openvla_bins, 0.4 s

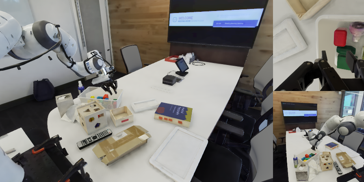R -180 16 1102, 37 84 41, -91 24 33, 39. Camera 643, -2 -89 -45

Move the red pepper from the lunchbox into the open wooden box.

129 157 142 128 128 127 113
